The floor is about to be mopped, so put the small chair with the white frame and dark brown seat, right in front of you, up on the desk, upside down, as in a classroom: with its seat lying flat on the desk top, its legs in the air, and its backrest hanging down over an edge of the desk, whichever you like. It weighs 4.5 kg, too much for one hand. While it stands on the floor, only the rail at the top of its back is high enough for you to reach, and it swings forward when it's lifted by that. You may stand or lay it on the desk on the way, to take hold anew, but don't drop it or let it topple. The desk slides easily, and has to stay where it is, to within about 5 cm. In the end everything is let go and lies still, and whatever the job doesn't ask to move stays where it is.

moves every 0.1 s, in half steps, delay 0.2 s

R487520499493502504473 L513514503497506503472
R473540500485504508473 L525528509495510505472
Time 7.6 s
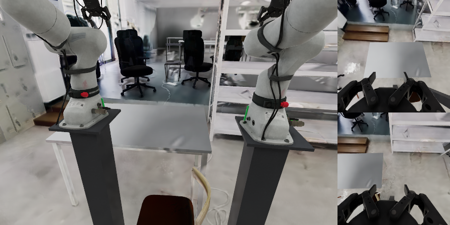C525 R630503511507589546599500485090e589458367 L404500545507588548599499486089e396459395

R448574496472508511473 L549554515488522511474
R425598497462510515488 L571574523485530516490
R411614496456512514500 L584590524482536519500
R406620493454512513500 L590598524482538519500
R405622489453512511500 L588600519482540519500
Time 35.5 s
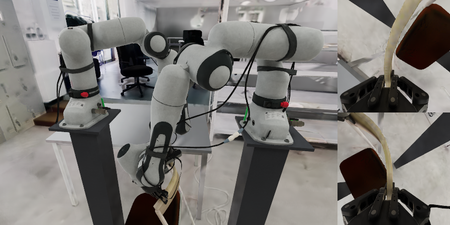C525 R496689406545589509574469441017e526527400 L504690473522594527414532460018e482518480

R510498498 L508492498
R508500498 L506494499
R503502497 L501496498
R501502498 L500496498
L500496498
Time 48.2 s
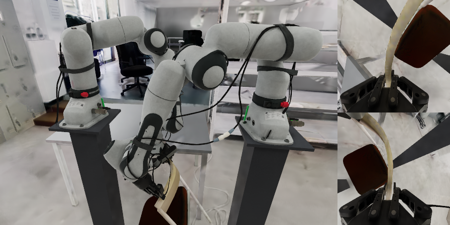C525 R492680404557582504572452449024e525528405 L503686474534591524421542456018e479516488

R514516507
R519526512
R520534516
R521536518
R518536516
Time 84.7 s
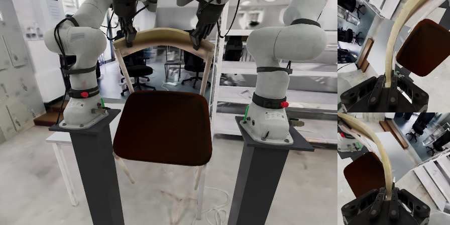C525 R528513437488579560565461565017e637445456 L463512444491585551542550424018e424458513

R511358619 L520378641487500505490
R512356624e536526498 L520380647488502503490e500578555
R513354628499504496490e531518491 L521382653488502503490e503574549
R513354635 L520384658490500500490
R512354639503504497490 L519386662490500500490
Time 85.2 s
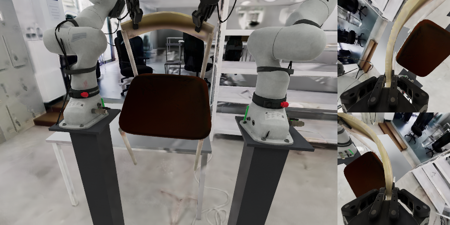C525 R531499459487580559565462566017e649456462 L466496466491585551541550424018e419466522

R513356643503504497490 L519390664492498500490
R511358645505502497490 L518392666492498500490
R510360650505502495490 L516396669492498502490
R510362652507502494490 L517400671492496502490
R509364656509502494490e480460474 L516406675492496502490
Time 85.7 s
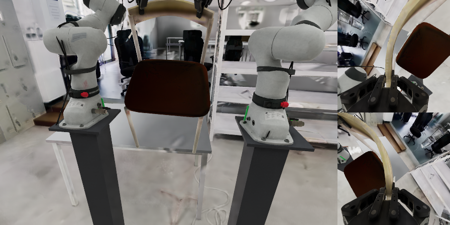C525 R535485484486580558565464567017e656464464 L471482490494585552541550424018e418474527

R510366658509502494490e475452471 L514410675494494501490e488516511
R509370662511502493490 L512418678492492502490e473508508
R500500500500500500490 L500500500500500500490
R500500500500500500482 L500500500500500500490
R495476505500502502482 L497486505
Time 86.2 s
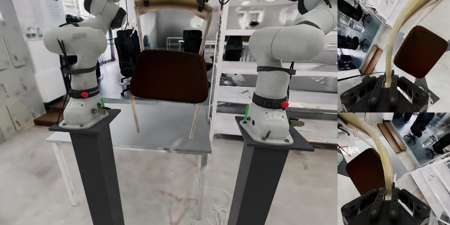C525 R539484499486582555563465569018e659469466 L474476503497584554541550424018e418479529

R491452516501504504483 L491474512490498502490
R486438509505506503490 L488464517488494503490
R482432502509506502490 L483462514490492502490
R480416511510508500490 L477454518489490505490
R479412507510508500490 L478446520487490505490
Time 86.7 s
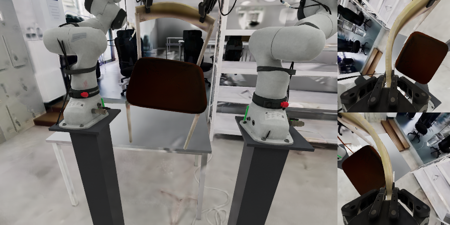C525 R541493495484584551561468572017e662476468 L476483495501582557538552423018e418479529

R477416499511508502490 L476446514487490507490
R476418493509510502490 L476444510486490509490
R476422487510508500490 L476450503488492509490
R479426482510506498490 L479454497492492508490
R478426483510508500490 L478452495490490509490
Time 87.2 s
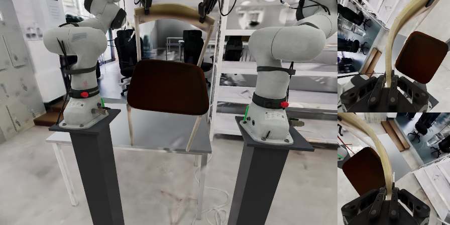C525 R540493492483584551562468572017e662476469 L475484492502583555539550423018e418478529

R479430480510508498490 L480454494492492508490
R483430488510508498490 L482454502492492508490
R485428497509508496490 L484454512494492508490e506478488
R485428508509508496490 L486454520494492508490e506484490
R486426511509508496490 L487454524494492508490
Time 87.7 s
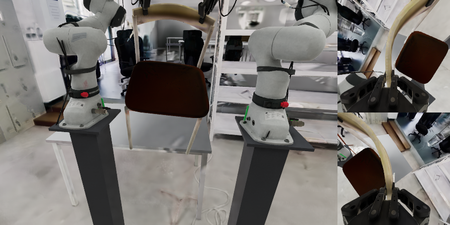C525 R539493487482584552562469572017e661476469 L474485487502584554539550422018e418476528

R486426511509508496490 L485454526494492508490
R486426511509508496490 L485454526494492508490
R487414515511508493490 L487446532493494504490
R486402520510508491490 L490438537494494501490
R486382530512510489490 L494428553497498495490
R485364542513510485490 L497418568499502488490
R487350567514512480490 L502416596500506484490
R487346585515514478490 L507420619501510479490
R487356614515514478490 L510434648498508482490e465568535
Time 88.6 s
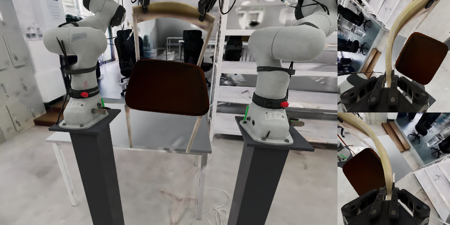C525 R539489490483584552562468572017e660474469 L474480490506582556540550423018e416477529

R486370637517512478490 L510450666496506484490e445580539
R486390659516510480490e436396455 L509466683496502491490
R486402672516510482490e443404456 L511474690494500493490
R488408677517510486490 L512480694494500493490e405566522
R491410681520510487490 L514482694496498493490e394552512
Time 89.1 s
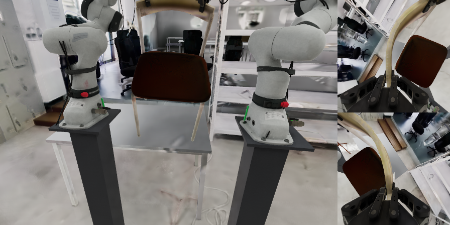C525 R541481510489584552562465570017e657470469 L476474512515580558538550422018e408486533

R491406683522508487490 L516482695498498492490
R492398687524508486490 L517476699500498492490
R492392689524508486490e420390465 L516470702503498493490e416516491
R495386690525510486490e412384467 L516466704503498493490e427504488
R495380690525510486490 L517464706502498491490
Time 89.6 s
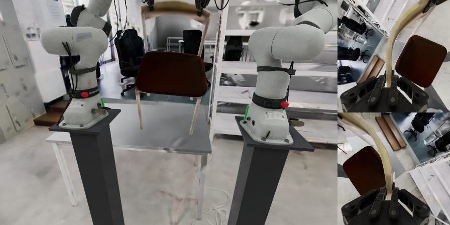C525 R543484537489586550563466570017e656470471 L478477540515581557537549421018e392495535

R494372694529510485490 L515458708502498491490
R494364696531510485490 L513454708504498493490e468480487
R497360698531510485490 L513452708506498492490e476472487
R497356698531510485490e370390495 L514454710506498492490
R498350697533510484490e364392499 L512452711509498494490
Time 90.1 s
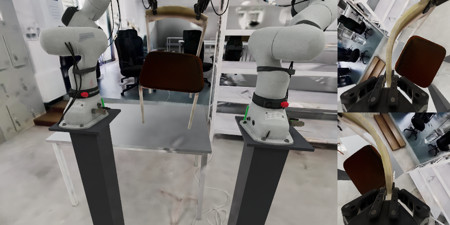C525 R546488564490587548563468571017e650468475 L481480569516582554536546419018e382497533

R502342695535510484490 L515448706511498495490e513456493
R507334691537512483490 L518444703513498493490e523452495
R500500500500500500490 L500500500500500500481
R500500500500500500490 L500500500500500500479
R507476468 L509480510503504495477
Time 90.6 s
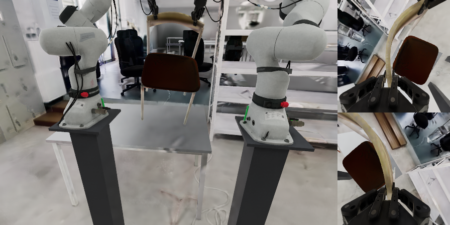C525 R544498589492590544559469574019e641467482 L479488583510585551538544419022e379497532

R508460463505504503490 L512468509502506491477
R505458476507506503490 L508470519500504490477
R500458492507506503490 L502470516500502492490
R497456503507508504490 L499470515500500490490
R496456511507508504490 L498468511498500490490
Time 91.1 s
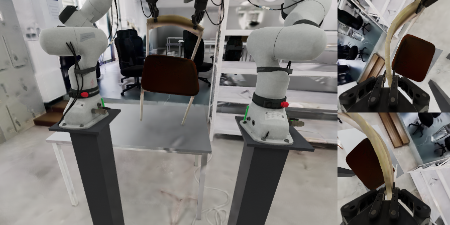C525 R545500582491590542557470577019e642467481 L480489578509585552536546419022e379497532

R497456513507508504490 L497468503498500490490
R497456513507510504490 L497466495500500492490
R497456515509510502490 L497466488500502492490
R500454518510508500490 L498464482500502492490
R503454520512508497490 L499462478500504492490
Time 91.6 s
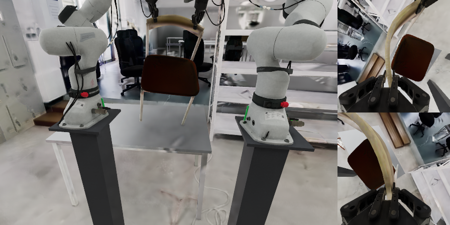C525 R544500581489591540558473577021e643467481 L479489576509585552537546419023e378497532

R505456521511508495490 L500460475500504492490
R509456522513508493490 L504462483503506493490
R514456524513510493490e485496508 L507460488500508492490
R514456524512510491490e485496508 L508460490500508492490
R516456525512510491490 L509460496500508492490
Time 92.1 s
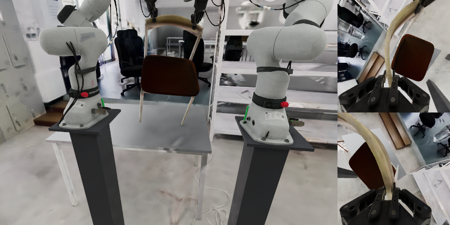C525 R543500580486591540558475577022e643467481 L478490573508585552539545420023e378496532

R517456527512508491490 L510460500500508492490
R517456529513508493490 L511462502500508492490
R517456529513508493490 L511462502502508491490
R517456529513508493490 L511462502502508491490
R510456526516506488490 L502464501506504490490
R503456524517504486490 L495466503508498490490
R492456520522502479490 L482468504516490488490e453480476
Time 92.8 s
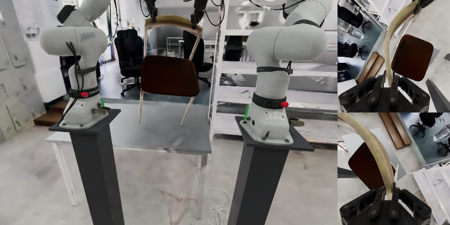C525 R543500580487591540559475577022e643467481 L478489572508585552539545420023e376496531

R481456515525500474490 L471472509519484485490e437474467
R472458511522500472490 L460474515519484485490
R467460508518502471490 L454476525520486487490
R467460508514504472490 L453478536513492487490e421486453
R466462512513506475490 L453478546509498486490e421492451
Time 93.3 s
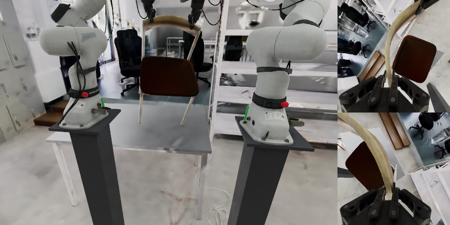C525 R537500579490589543556469577021e640467483 L472491568507581558546549426021e369495527

R470462521513508475490 L459478553507500486490
R473464525513508476490 L462478558505502487490
R473466525511508477490 L463482562505504487490e438502453
R473468527511508477490e411444490 L463486562503506485490e435506449
R471468525511508475490e409444488 L460492558502506483490
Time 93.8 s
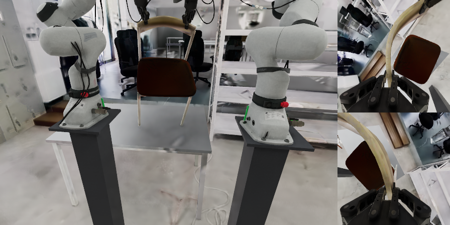C525 R529500578494590544556467576021e631464486 L464493570508580560548550428020e356495519

R470470521511508475490 L461498554503506485490
R473472518511508475490 L466502549503506485490e442514446
R485472516509506477490 L477500542503506485490e449508448
R494472512508506480490 L486500538502508483490
R501474512506506480490e445456476 L496500536503506485490
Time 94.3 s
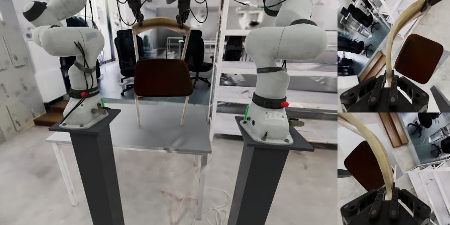C525 R521500581499589545555463575020e622461487 L455496574511579560549549427019e346495510

R507474511506506482490e451458472 L500502535501506485490e472492459
R507474511506506482490 L501504533499506488490e474486459
R504474509508506482490 L497508531499506488490
R500476510508504482490 L494512528498504490490
R500476508507504484490 L494514526498504490490e479488464
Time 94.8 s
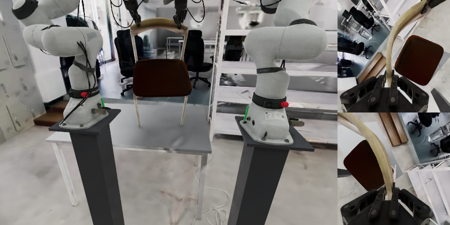C525 R519500581502589545555462574019e617459487 L453496575514578561550548428019e340493502

R499476506507502486490 L493514524496504491490e483496473
R499476504507502486490e463470480 L493514524496504493490
R499476504507502486490e464472479 L493514522494504493490
R499476504507502486490 L493514522494504493490
R499476504507502486490 L493514524494504493490
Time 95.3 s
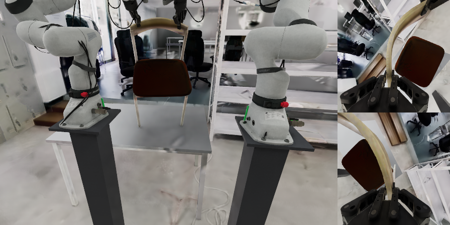C525 R519500582504589545555460573019e615458486 L453496575515576563550549429018e338489497

R499476504506502488490 L493514522494504493490
R500476502506500488490 L494514520492504494490
R500476498504500491490 L495514513493502496490
R501476494504498493490 L496514509493500497490
R503476493 L497514505495500497490
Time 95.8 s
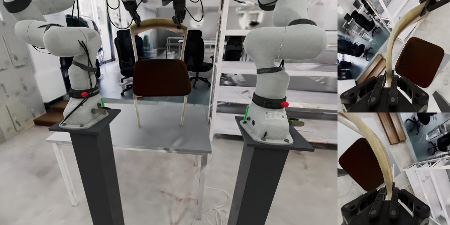C525 R519500583508588546555458572017e612456485 L453496578518576562549548427018e337489496

R503476493 L499514504495498497490
R503476495 L499514504495498495490
R503476495 L499514504495498497490
R503476497 L499514504495498497490
R501476498 L499514504495498497490
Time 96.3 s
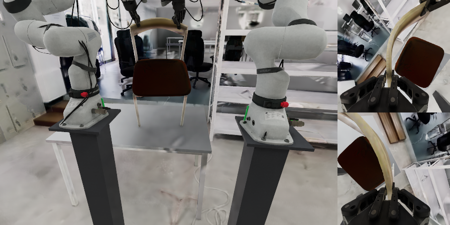C525 R519500582509588546554457572017e611456485 L452496578518577562549548427018e337489496

R502478500 L499514504495498497490
R502478501 L499514504495498497490
R503478503 L499514502495496497490
R502478508 L499514502495496497490
R502478510 L499514502
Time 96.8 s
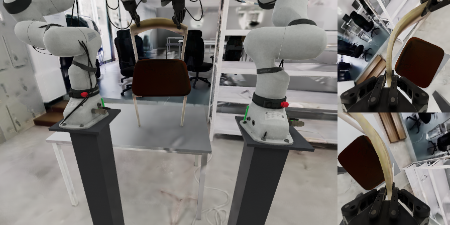C525 R519500581510589545553457573017e611455485 L452496578519577561549547426018e337490496

R503478512 L499514502
R503478512 L499514502
R503478512 L499514502
R503478514 L499514502
R503478514 L499514502496496499538
R503478514 L499514502496496499538
R503478514 L499514502496496499538
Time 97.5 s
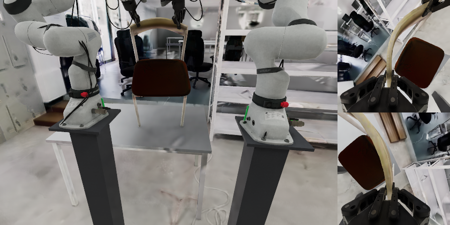C525 R519500581510589545553457573017e611455484 L452496578519577561549546426018e337491496

R503478514505500503490 L506504501499498496528
R501478514505502503490 L513488495503500495515
R502478516505502503490 L513480495505500497500
R502478516505502503490 L515480494
R502478516505502503490 L513484495
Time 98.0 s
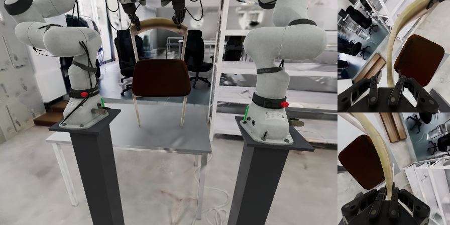C525 R519500580510589545552457573017e611455484 L451500579518579559550544425056e337491497

R502478516505502503490 L508490498
R502478516505502503490
R502478516505502503490
R502478516505502503490 L495502503
R502478516505502503490 L495502503
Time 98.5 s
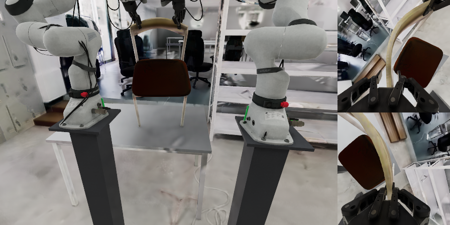C525 R519500580510589545552457573017e611455484 L453498578519578560550544426056e337491498

R502478516505502503490 L497502505499498504500
R502478516505502503490 L499502506498496509500
R502478516505502503490 L507502511493490516500
R502478516505502503490 L516500515489488523500e555408524
R502478516505502503490 L518494516490488521500e552408521
R502478516505502503490 L522494515487488524500
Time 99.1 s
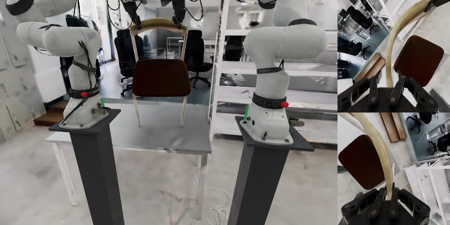C525 R519500580510589545552457573017e611455484 L452499578515580559550545426056e339489499

R502478516505502503490 L519496512485486524500
R502478516505502503490 L515498511483486524500
R502478516505502503490 L515498511483486522500
R502478516505502503490 L514498509483486522500
R502478516505502503490 L510498508484488518500
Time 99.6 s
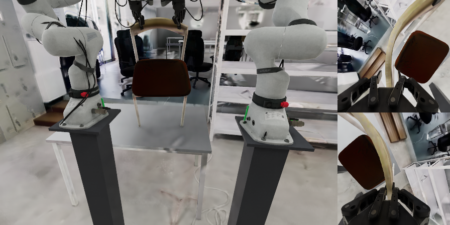C525 R519500580510589545552457573017e611455484 L455498581501583556549548427056e348479504

R502478516505502503490 L507498504485490516500
R502478516505502503490 L502498501488492511500
R502478516505502503490 L498500499489494507500
R502478516505502503490 L497502497491496504500
R502478516505502503490 L497504497491498504500
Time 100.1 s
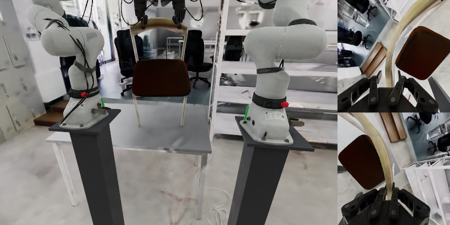C525 R519500580510589545552457573017e611455484 L457498582492585552549549428056e355471507

R502478516505502503490 L497504495491498504500
R502478516505502503490 L497502497493498504500
R502478516505502503490
R502478516505502503490
R502478516505502503490
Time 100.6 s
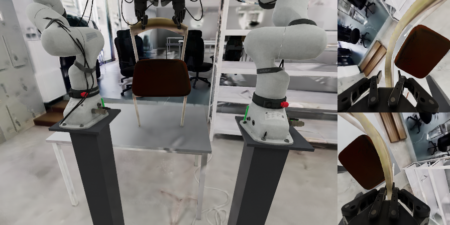C525 R519500580510589545552457573017e611455484 L457498582491587549550546427056e356469506

R502478516505502503490
R502478516505502503490
R502478516505502503490 L499504502
R502478516505502503490 L499504502
R502478516505502503490
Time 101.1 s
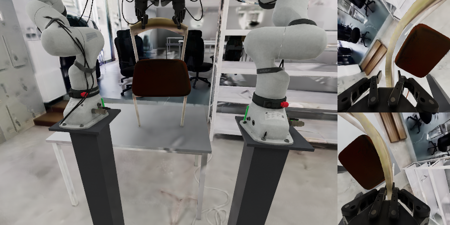C525 R519500580510589545552457573017e611455484 L457498582489587549549547427056e357467505

R502478516505502503490
R502478516505502503490
R502478516505502503490
R502478516505502503490
R502478516505502503490
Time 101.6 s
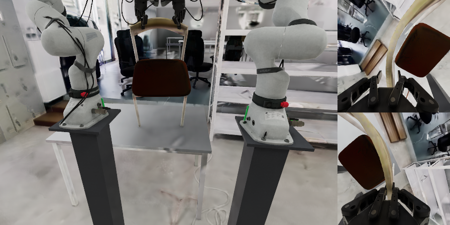C525 R519500580510589545552457573017e611455484 L457498582489587549549547427056e357467505

R502478516505502503490
R502478516505502503490
R502478516505502503490 Le497530521
R502478516505502503490 Le499552541
R502478516505502503490 Le503574559
R502478516505502503490 L504500501e511592573
R502478516505502503490 L509500502e518600580
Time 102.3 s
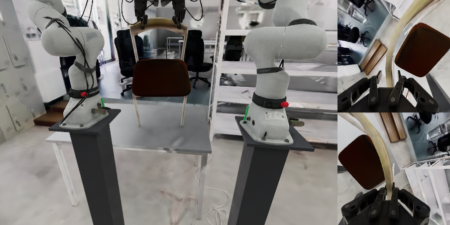C525 R519500580510589545552457573017e611455484 L456498582489587548549547426056e358471508

R502478516505502503490 L510504500e524600577
R502478516505502503490 L506502501e527592565
R502478516505502503490
R502478516505502503490 L496492501
R502478516505502503490 L492488502
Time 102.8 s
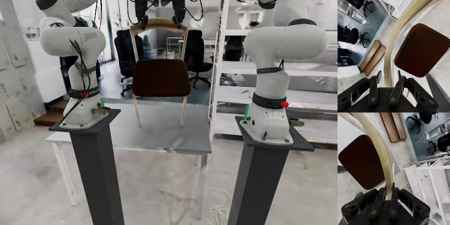C525 R519500580510589545552457573017e611455484 L458500582492588547548545425056e360486520

R502478516505502503490 L486484503505496505500
R502478516505502503490 L490486500506498507500
R502478516505502503490 L492490502506498507500
R502478516505502503490 L494496501504498507500
R502478516505502503490 L496498501503498505500
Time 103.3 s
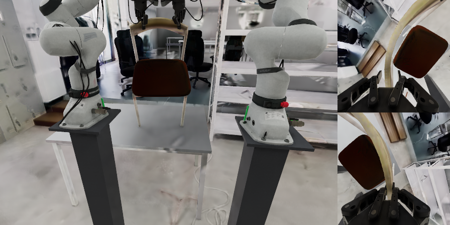C525 R519500580510589545552457573017e611455484 L457499582493588548550544425056e361490522

R502478516505502503490
R502478516505502503490 L499504502
R502478516505502503490 L499506502
R502478516505502503490 L499506502
R502478516505502503490 L500504502
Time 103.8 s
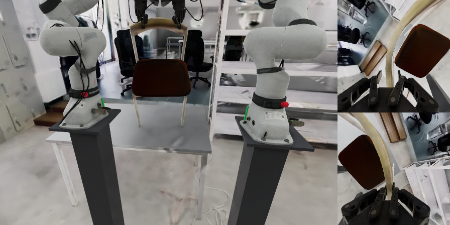C525 R519500580510589545552457573017e611455484 L457498582490587549549547427056e362488521

R502478516505502503490
R502478516505502503490 L504500499
R502478516505502503490 L506500499
R502478516505502503490 L506500499
R502478516505502503490 L503500497
